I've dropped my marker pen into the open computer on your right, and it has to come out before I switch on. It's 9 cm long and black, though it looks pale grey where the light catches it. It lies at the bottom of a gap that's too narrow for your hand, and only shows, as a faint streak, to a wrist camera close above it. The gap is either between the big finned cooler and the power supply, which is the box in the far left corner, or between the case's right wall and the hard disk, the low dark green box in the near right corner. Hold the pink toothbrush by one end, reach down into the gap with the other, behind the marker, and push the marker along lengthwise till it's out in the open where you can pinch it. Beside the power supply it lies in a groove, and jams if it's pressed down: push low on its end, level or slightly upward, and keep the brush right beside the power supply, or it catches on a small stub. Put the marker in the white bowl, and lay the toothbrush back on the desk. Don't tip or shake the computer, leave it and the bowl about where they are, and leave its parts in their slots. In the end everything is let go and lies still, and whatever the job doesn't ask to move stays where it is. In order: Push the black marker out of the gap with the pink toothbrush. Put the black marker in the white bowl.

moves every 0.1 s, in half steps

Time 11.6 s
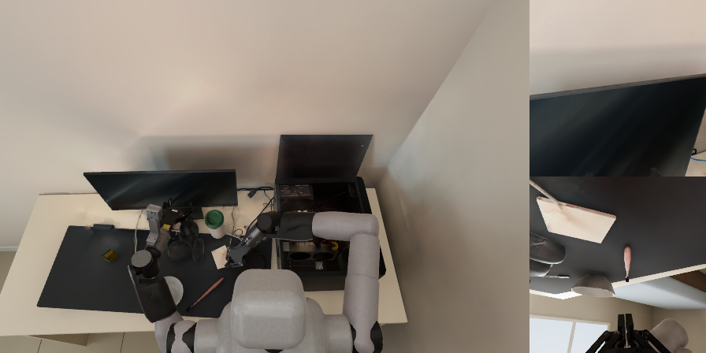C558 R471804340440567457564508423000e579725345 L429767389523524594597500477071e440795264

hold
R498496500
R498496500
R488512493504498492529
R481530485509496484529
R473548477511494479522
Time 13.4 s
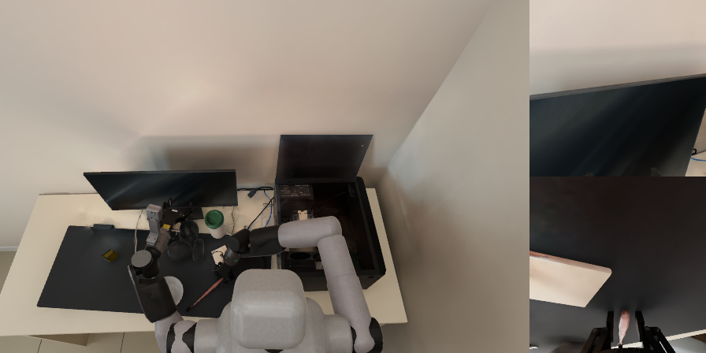C558 R462832333464587465570500428025e553732344 L429767389523524594597500477071e440795264

hold
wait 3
R500504500
R502506500
R502506500500500500493
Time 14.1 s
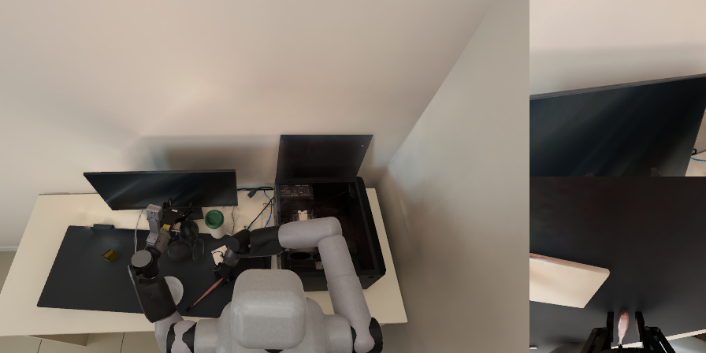C558 R462832332464586465569500428024e553733344 L429767389523524594597500477071e440795264

R500506500500500500493
R502506500500500500488
R502508500500498500492
R502506500500498500492
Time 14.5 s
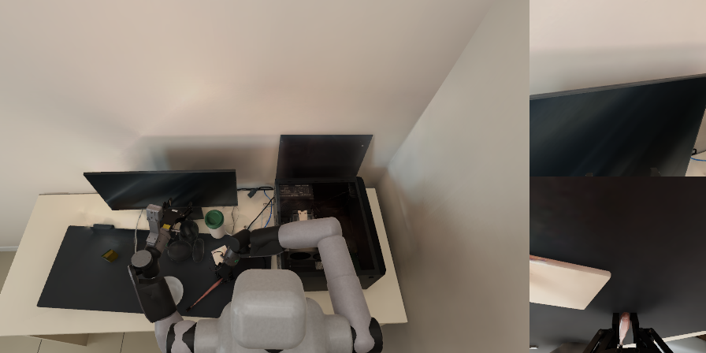C558 R462833333463586465570500428012e553734344 L429767389523524594597500477071e440795264

R502506500
R502506500502500498488
R502506500502500498489
R502506500500500498489
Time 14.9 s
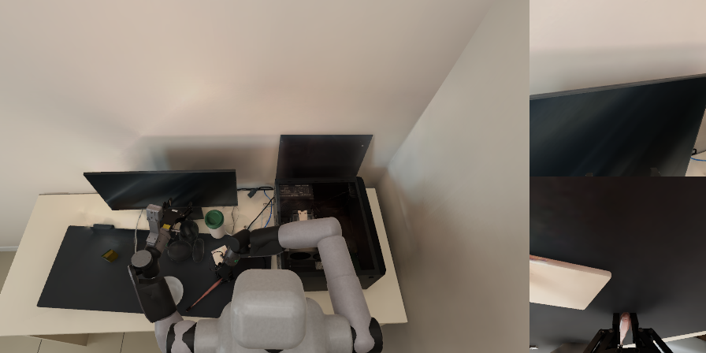C558 R462833333464586465570500428011e553734344 L429767389523524594597500477071e440795264

R504506500
R502506500
R502506500
R502506500
R504506500
R504506500
R502506500
R502506500
R504506500
R504506500
R502506500
R502506500
R502506500
R504506500
R504506500
R502500500
R502496500
R502490500
